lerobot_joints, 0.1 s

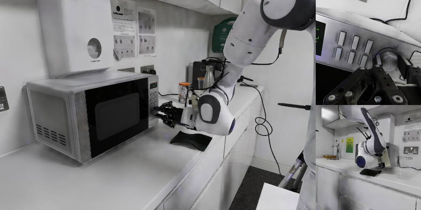R joints -15 10 -7 -142 154 116 86, 625 -161 89, 100 1 -1, -1 -29 -96, 32. Camera 96 588 395, 55 -79 -29, -82 -57 0
{"j1.pos": -14.9, "j2.pos": 9.7, "j3.pos": -7.0, "j4.pos": -142.2, "j5.pos": 154.5, "j6.pos": 116.5, "j7.pos": 85.7, "grip.pos": 36}

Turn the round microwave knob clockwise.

{"j1.pos": -16.4, "j2.pos": 9.4, "j3.pos": -5.5, "j4.pos": -143.3, "j5.pos": 154.8, "j6.pos": 115.1, "j7.pos": 105.7, "grip.pos": 1}
